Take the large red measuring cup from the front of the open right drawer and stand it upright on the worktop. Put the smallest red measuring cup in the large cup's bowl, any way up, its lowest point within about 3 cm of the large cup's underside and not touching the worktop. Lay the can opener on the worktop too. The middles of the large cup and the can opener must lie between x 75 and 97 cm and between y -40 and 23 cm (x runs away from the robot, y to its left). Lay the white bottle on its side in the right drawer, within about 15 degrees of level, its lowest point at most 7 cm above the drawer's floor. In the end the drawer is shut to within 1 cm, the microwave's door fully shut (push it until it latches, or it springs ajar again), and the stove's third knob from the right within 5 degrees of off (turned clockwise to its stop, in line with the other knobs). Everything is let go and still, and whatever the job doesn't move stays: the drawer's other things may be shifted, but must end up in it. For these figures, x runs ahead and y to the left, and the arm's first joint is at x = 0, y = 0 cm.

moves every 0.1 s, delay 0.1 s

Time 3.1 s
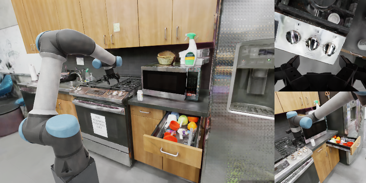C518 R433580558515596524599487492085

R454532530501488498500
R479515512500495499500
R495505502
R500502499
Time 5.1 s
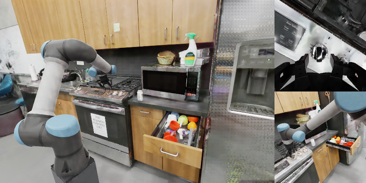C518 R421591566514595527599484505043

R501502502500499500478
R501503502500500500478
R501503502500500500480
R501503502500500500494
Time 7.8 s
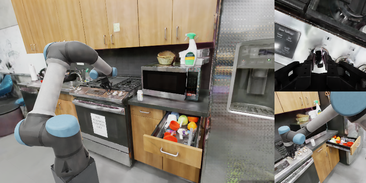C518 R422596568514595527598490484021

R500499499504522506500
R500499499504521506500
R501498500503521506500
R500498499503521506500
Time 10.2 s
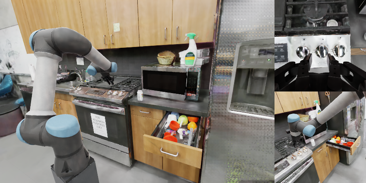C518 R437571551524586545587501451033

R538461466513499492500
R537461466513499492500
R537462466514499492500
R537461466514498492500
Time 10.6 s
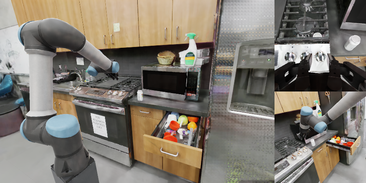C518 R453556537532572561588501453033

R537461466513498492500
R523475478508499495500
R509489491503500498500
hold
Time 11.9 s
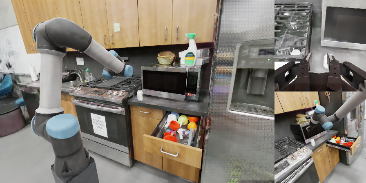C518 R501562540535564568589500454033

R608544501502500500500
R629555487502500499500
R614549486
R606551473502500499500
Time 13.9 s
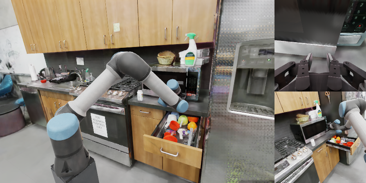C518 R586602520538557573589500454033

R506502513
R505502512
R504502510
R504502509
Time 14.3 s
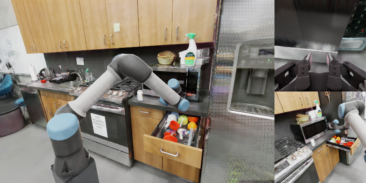C518 R588602524538557573589500454033

R503502509
R503502509
R502501508
R502502507
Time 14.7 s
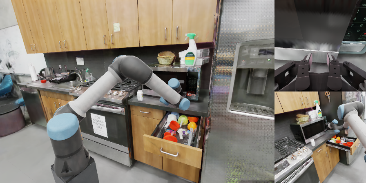C518 R589602527538557573589500454033

R502502507
R502502506
R501502506
R501502506
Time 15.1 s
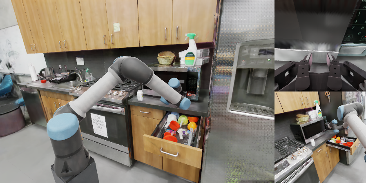C518 R590602529538557573589500454033

R500502506
R500502506
R499501506
R499501506
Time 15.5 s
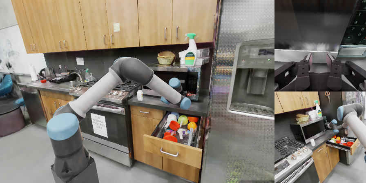C518 R591602530538557572588500453033

R498501506
R498501506
R499501506
R499501506
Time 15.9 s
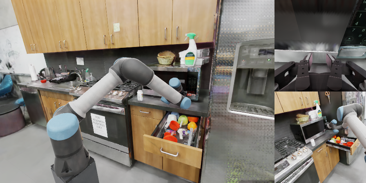C518 R592602531538557572588500453033

R499501506
R498501506
R498501506
R499501506
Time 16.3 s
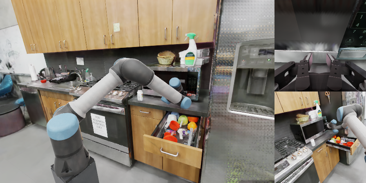C518 R592602531538557572588500453033

R499502505
R499502504
R498502503
R498502503
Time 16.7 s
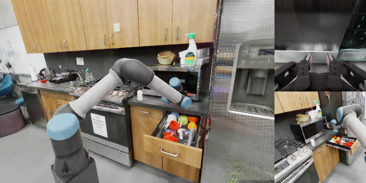C518 R592602532538557572589500454033

R498502502
R498502502
R498502502
R498502502
R498502502
R498502503
R499502503
R499502504
R499502505
R499502505
R499502504
R499502504
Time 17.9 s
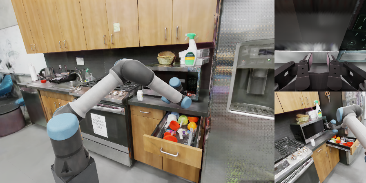C518 R593602533538557573589500454033

R499502504
R499502504
R499502503
R499502503
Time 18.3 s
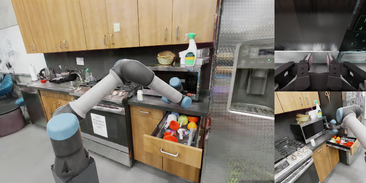C518 R593602534538557573589500454033

R499502503
R498502503
R498501502
R499501501
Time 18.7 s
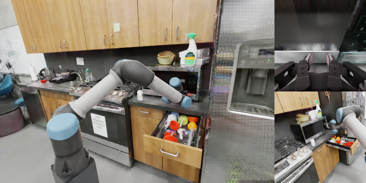C518 R593603534538558572589500454033

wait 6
R499500501
R500500501
hold
hold
hold
R500500499
R499499498
R499499498
R499497498
R500496499
R497489490495499501500
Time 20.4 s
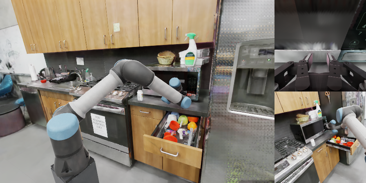C518 R592603534538558572589500454033

R494481481489497502500
R491474474485496503500
R492473473485496503500
R492473473485496503500
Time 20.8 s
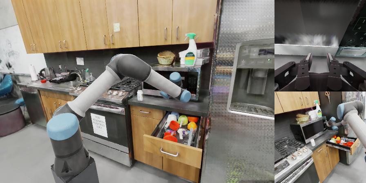C518 R588597526531572562591497459033

R492473473485496503500
R492473473485496503500
R493473472485496503500
R497479481490498501500
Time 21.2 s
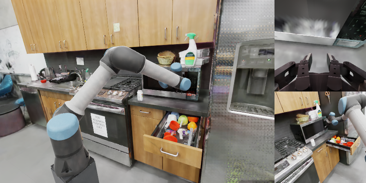C518 R585591518524583550593494464033

R501486491496499499500
R503492498
R503493498
R502493498
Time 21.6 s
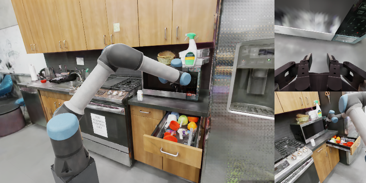C518 R585589516524585547593493465033

R502493498
R502495498
R501498498
hold
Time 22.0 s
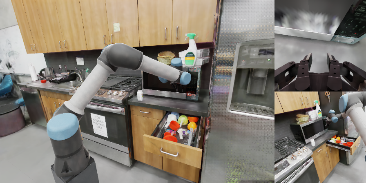C518 R585588516525585547593492465033

hold
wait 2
R498512485496502502500
R487544446484504507500
R468579395469507515500
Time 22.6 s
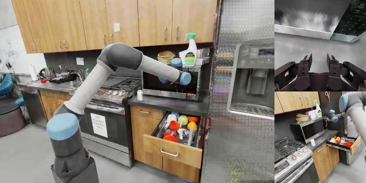C518 R584593509523588541593493463033

R472560416475504512500
R456560399471503515500
R438559382468501518500
R445549399472501516500
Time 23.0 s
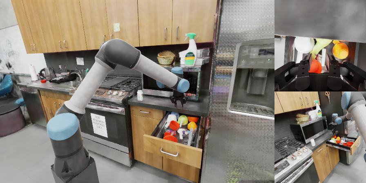C518 R568619469505600501592496461033

R450530419478499513500
R463517445485498510500
R469514455488498508500
R493503490497499502500
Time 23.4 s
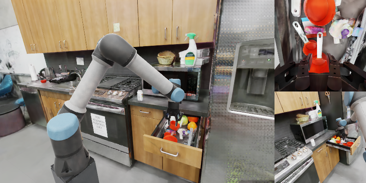C518 R553627444492597478593500464033

hold
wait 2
R499507499500501501500
R499512497
R499515497500502500500
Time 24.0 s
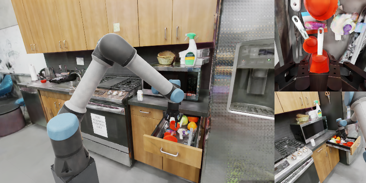C518 R553628444491597478593500463033

R499515497
R499515497500502500500
R499514497
R499512498
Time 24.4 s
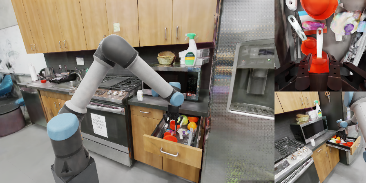C518 R553632443492597479592499461033

R499511498
R498511498
R498512497
R498511498
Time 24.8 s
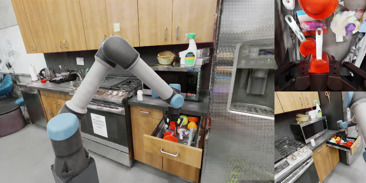C518 R553635443492597479592499461033

R498510498
R498509498
R498509498
R499509498
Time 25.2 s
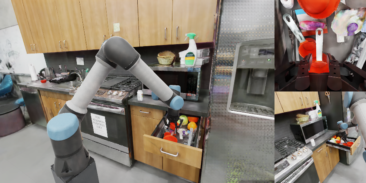C518 R553637442492597479592499461033

R498508498
R498508498
R498507498
R499507499
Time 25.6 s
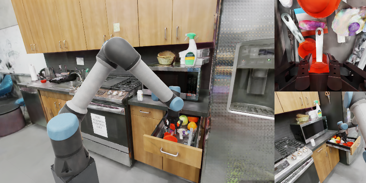C518 R553638442492597479592499461033

R499507499
R499507499
R499507499
R498507498
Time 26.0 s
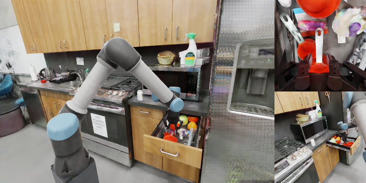C518 R553639442492597479592499461033

R498507498
R498507498
R499507499
R499507498
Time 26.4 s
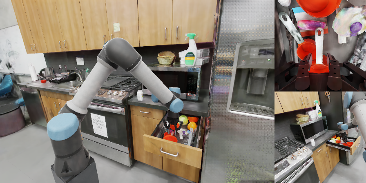C518 R552640442492597479592499461033

R499506498
R499505499
R499504499
R499504499
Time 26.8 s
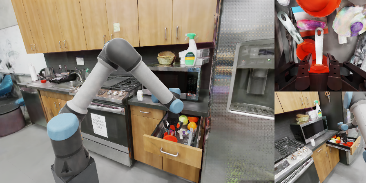C518 R552641441492597479592500461033

R499503500
hold
hold
hold
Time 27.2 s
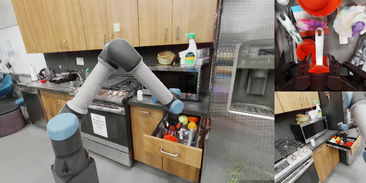C518 R552642441491597479592500461033

hold
R500500500500501500467
R500500500500501500467
R500500500500501500469
R500500500500500500483
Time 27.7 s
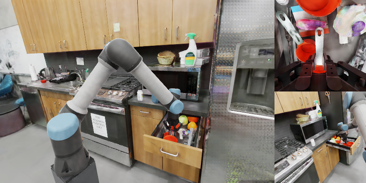C518 R552642441491597479592500460014

R500500500500500500486
R500500500500500500486
R500500500500500500486
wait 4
R500477501
R500455501
R500440510500496500490
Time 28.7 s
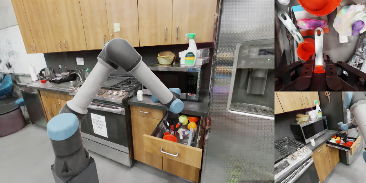C518 R552635441491597478592500461014

R499442519500493500490
R497448533500487500490
R496452540500483499490
R495456545500480499490
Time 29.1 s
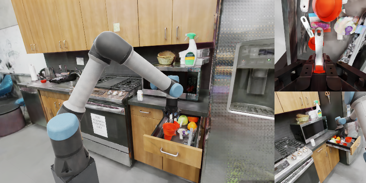C518 R550616453494597477597501477014

R495455546500480499490
R495455547501480499490
R495455547501480499490
R497470529501488499490
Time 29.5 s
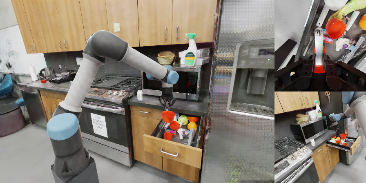C518 R548603468499597477600501499014

R500484512500495499490
R501495500
R501495501
R501495501
R501495500
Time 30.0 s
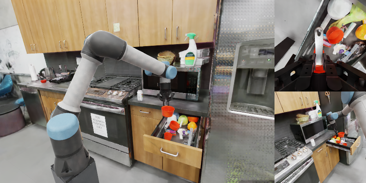C518 R547600471500597477600501503014

R501496500
R500498500
hold
hold
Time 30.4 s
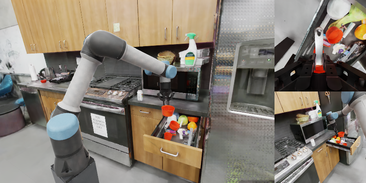C518 R548599471501597477600500503014

R500500503500498500490
R501500511500493500490
R502501524501486500490
R502503537501480500490
R501504547501474501490
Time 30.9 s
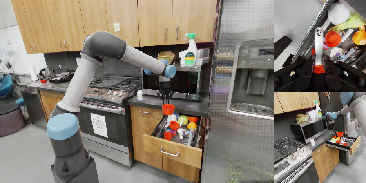C518 R548599480505597478598500522014

R500505555501469501490
R497506561501466501490
R494507565501464500490
R490508566500464500490
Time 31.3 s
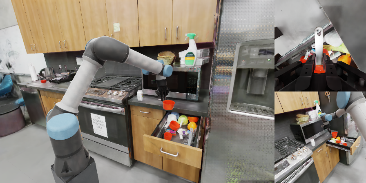C518 R547599499512598483583500556014

R488508564499464500490
R486508561499466500490
R485508554499470499490
R486508546499475499490
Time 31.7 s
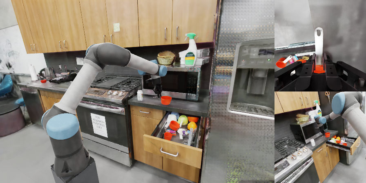C518 R542600522519598489551499586014

R488507535499481499490
R492506522499488500490
R496505510499495500490
R499505503
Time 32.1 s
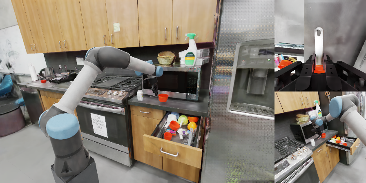C518 R538601531522597492535500594014

R500505500
R500505500
R500505500
R500504500
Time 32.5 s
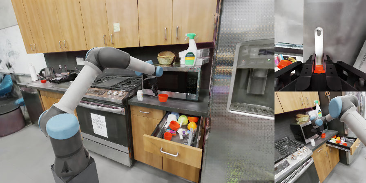C518 R538602531522597492535500594014

R500502500
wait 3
R500503500
R500504500
R500505500
